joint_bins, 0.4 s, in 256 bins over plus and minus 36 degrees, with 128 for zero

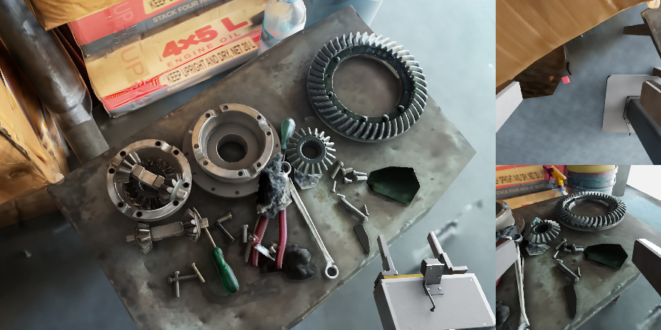R joints 60 -74 -77 -120 28 24 -7, 366 -408 180, 93 2 -37, 0 -100 -3, 80. L joints -132 -69 120 -114 -51 134 -51, 461 420 308, 0 1 -100, -1 -100 -1, 80. Camera 246 -88 938, 33 -8 -94, -7 -100 6

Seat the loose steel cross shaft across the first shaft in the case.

127 128 127 129 128 125 128 253 122 106 142 151 135 115 148 255
